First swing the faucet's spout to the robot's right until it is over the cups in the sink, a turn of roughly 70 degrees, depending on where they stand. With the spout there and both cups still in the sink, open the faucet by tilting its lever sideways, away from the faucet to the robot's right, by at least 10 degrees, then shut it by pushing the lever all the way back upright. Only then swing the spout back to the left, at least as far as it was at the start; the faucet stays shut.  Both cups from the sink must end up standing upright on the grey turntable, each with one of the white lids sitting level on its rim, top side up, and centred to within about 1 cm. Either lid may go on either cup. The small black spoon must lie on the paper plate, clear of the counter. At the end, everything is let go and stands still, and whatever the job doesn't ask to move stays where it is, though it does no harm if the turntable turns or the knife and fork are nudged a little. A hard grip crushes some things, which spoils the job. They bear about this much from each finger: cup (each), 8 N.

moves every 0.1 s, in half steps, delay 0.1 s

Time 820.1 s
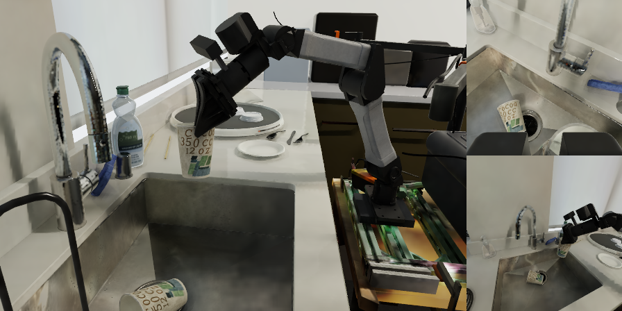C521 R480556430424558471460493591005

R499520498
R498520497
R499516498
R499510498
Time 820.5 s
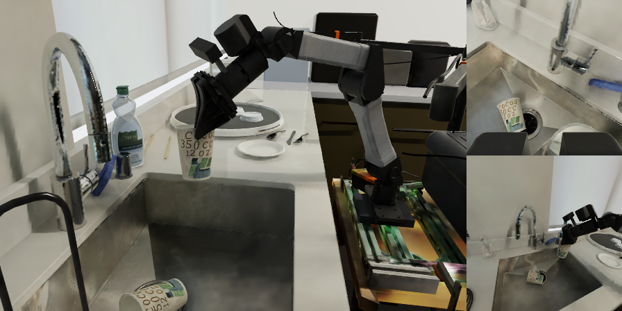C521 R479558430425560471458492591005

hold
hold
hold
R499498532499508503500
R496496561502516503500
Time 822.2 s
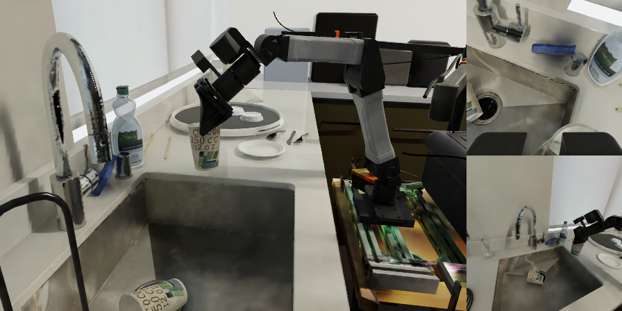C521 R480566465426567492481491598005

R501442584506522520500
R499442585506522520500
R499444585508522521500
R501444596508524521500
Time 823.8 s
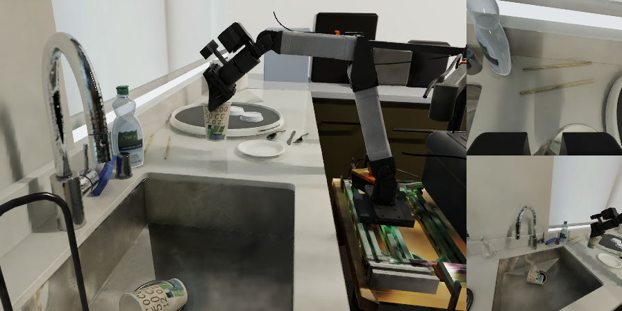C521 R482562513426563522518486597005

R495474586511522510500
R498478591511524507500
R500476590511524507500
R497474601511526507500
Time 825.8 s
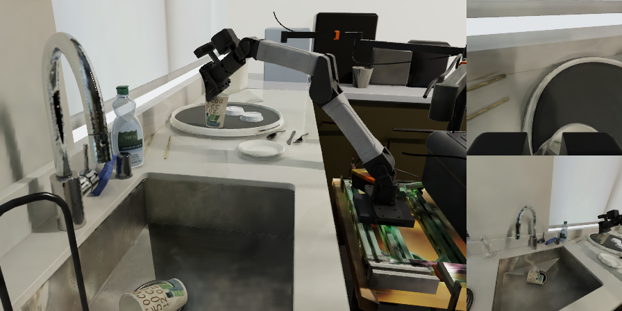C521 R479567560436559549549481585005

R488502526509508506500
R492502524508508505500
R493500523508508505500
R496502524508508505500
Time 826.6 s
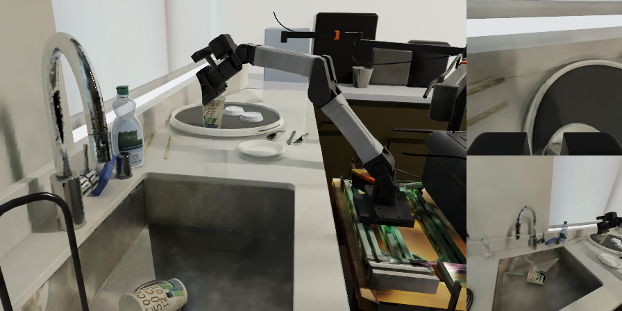C521 R476570561435557550549481585005

R508500516504508500500
R508500516504508500500
R508500516504508500500
R507500515504508500500
R507500512503506501500
R505500508
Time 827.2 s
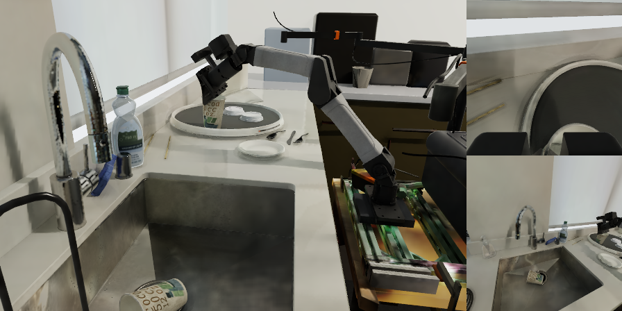C521 R476570562436556552550480584005

R508500505
R508500502
R508500502
R509500499
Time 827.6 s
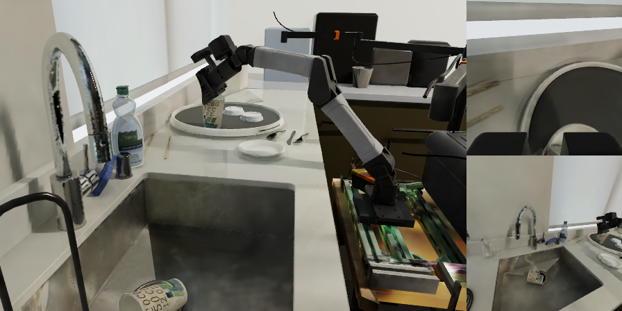C521 R475570563436555553551480583005

R509500499
R509500499
R506500499
R503500498
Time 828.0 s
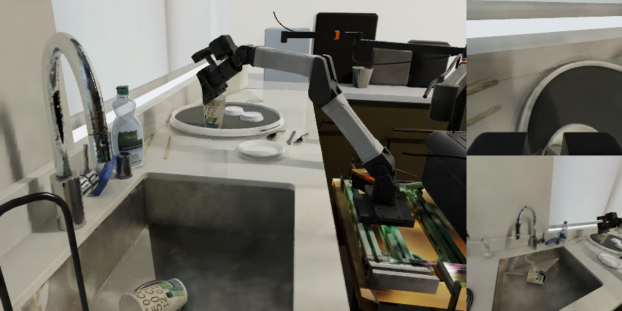C521 R476570564436555553552480583005

R502500496
R502500496
R502500496
R506504494498500497527
R509508492497500495527
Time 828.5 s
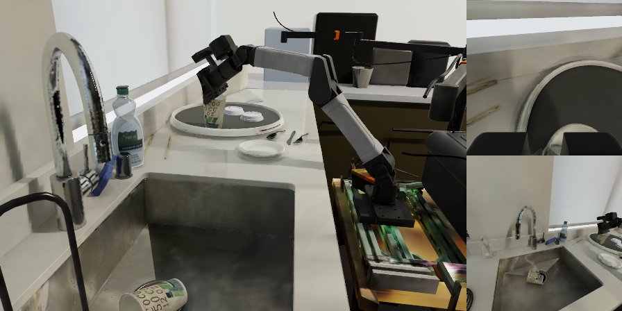C521 R477571564437556553552480583016

R514488489496500493516
R511460484
R503428482501498509500
R492418484502498515500
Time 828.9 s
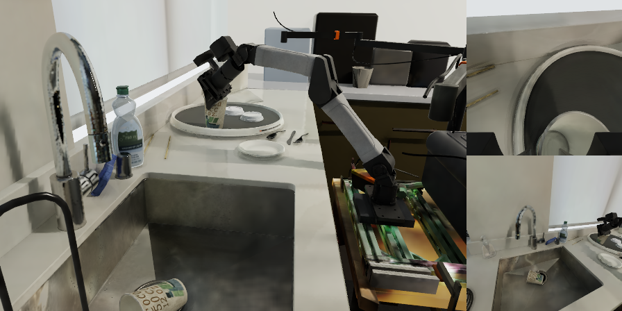C521 R481572562441563552551479583032

R489396486501496528500
R483380487499494540500
R484402493497494540535
R491402496499494540535
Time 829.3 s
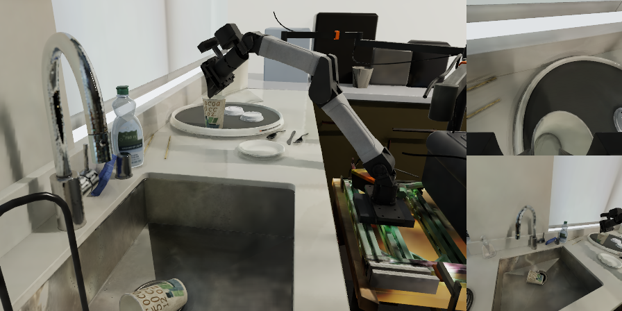C521 R483563563438559552554484582044

R496400498504496540522
R496400498508496540500
R497400507514498541500
R502406515517500542500
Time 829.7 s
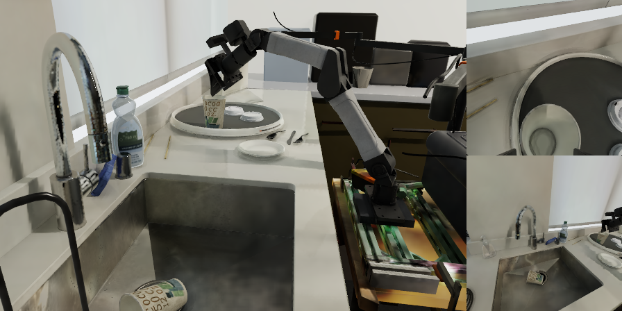C521 R489560564438557553558488581066

R520410528518504543500
R531408538520506544500
R511404529519502542500
R510400531522502543500
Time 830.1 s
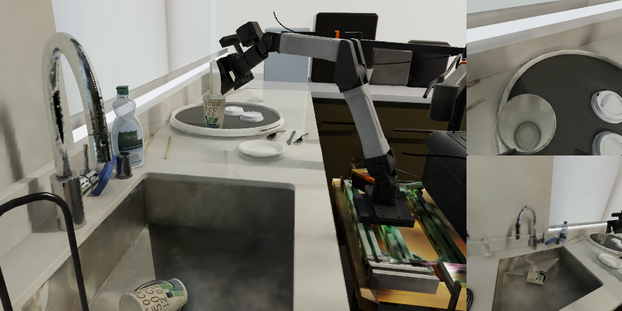C521 R500560569440553560565490575066

R514402529522502543500
R532414529521504541500
R514414519519500538500
R518410529522502538500
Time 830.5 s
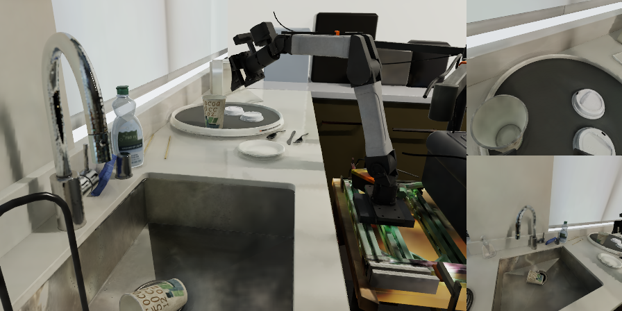C521 R509558574441547566571492570066

R521410529523502537500
R536416532523502537500
R520416525521500534500
R521424529524500535500
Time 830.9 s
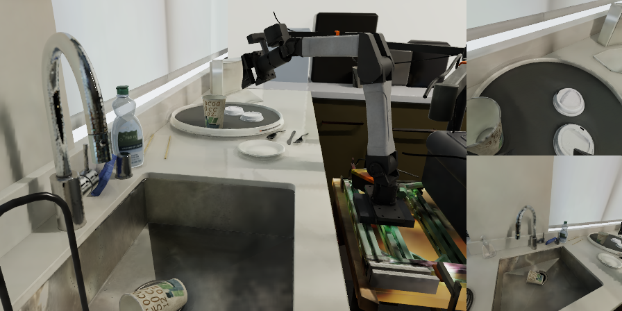C521 R519557580443541572577495564066

R521434529527500535500
R527448528526500533500
R511468521524498530500
R494480518524496527500
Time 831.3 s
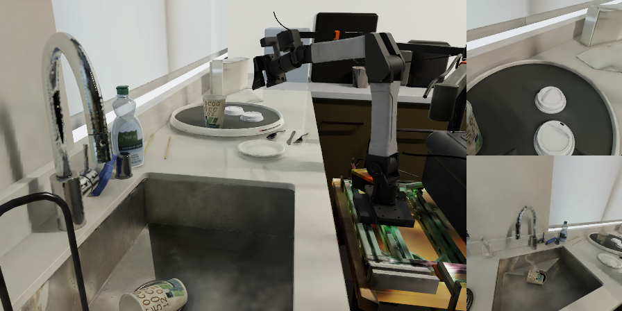C521 R528562585446536577581497558066

R476482508523492526500
R468490501521490522500
R465488501521488522500
R463488502520488521500
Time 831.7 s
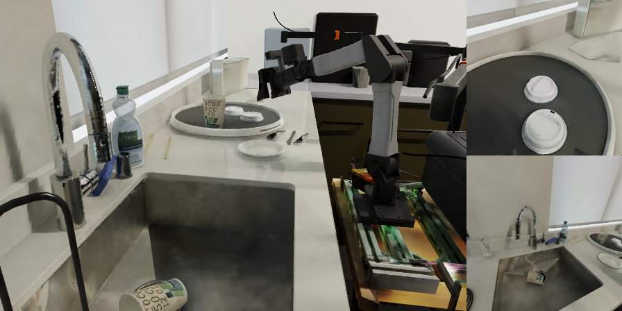C521 R531573585448535578582498557066

R463482502519488519500
R462476503517488520508
R462476503516488518508
R462480503515488517505
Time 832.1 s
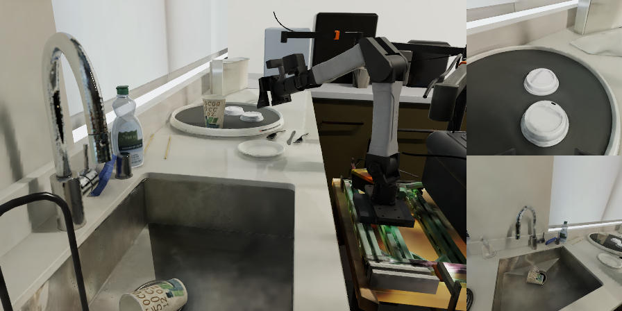C521 R531578584447534578582498557072

R461482501511488514500
R462482503511488514500
R462482503511490514500
R462488503510490513500
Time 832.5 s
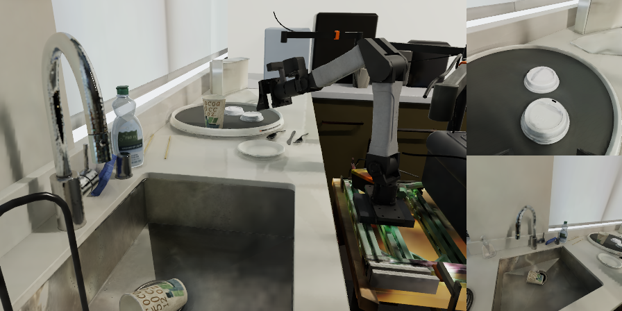C521 R531580584447533578582498557074

R463492502509490511500
R465492505509490511500
R465488505509490511500
R464484506509490511500
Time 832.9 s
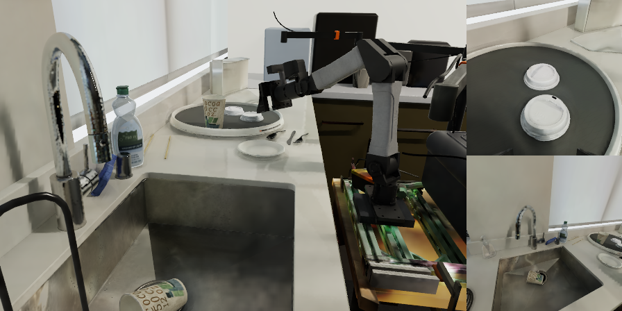C521 R532582584447534578582498557074

R464478506510490513500
R464476506510490513500
R464476506510490513500
R463478504510490513500
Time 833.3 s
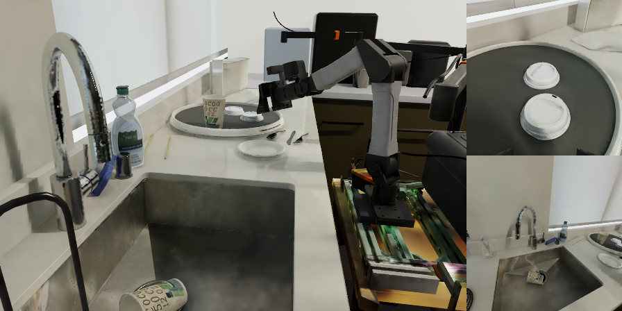C521 R531582584447533578582498557074

R468478506509490511500
R473476503508492509500
R479476501507494507500
R486480500505496504500
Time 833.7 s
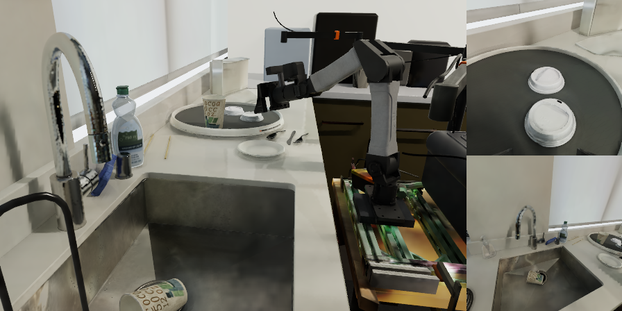C521 R529582584443530577580500560074

R491486501
R497490502
R500492504
R500492504
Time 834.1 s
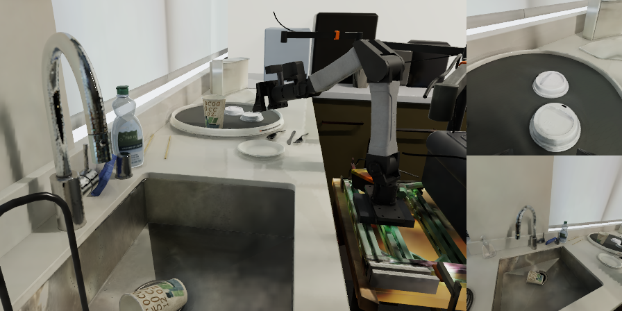C521 R527580584442528576579500561074

R500494504
hold
hold
R504508500
